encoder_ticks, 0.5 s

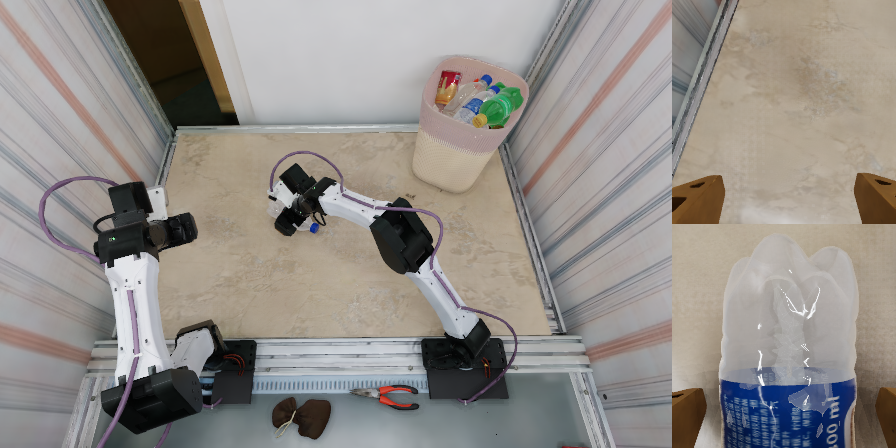R joints 47 142 115 -33 -7 -13, 396 139 29, 26 44 -86, 87 -49 1, 84. L joints 18 56 62 -63 1 -1, 231 377 238, 54 17 -83, 30 -95 0, 63. Camera -166 0 962, 49 0 -87, -1 -100 -1
2578,3665,3360,1673,1966,1905,84,2255,2681,2756,1336,2056,2041,63

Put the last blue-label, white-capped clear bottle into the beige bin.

2580,3669,3366,1672,1978,1918,67,2255,2681,2756,1336,2056,2041,64
